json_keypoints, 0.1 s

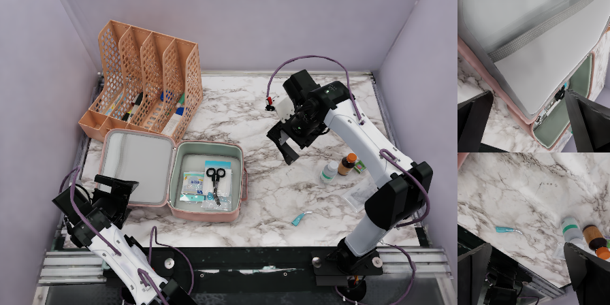R 278 -151 207, 17 18 -97, 73 -69 0, 86. L 171 330 120, 73 -3 -69, 65 -31 70, 88. Camera -172 50 968, 50 -1 -87, -1 -100 1
{"right": {"points": [258.3, -172.5, 323.0, 240.0, -114.7, 206.7, 316.9, -187.5, 206.6]}, "left": {"points": [83.3, 333.2, 202.2, 205.4, 312.8, 157.5, 135.6, 346.3, 82.1]}}

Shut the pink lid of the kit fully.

{"right": {"points": [258.3, -172.5, 322.9, 239.9, -114.6, 206.7, 316.9, -187.5, 206.5]}, "left": {"points": [102.7, 336.9, 195.2, 225.2, 321.8, 149.3, 153.0, 353.6, 74.6]}}
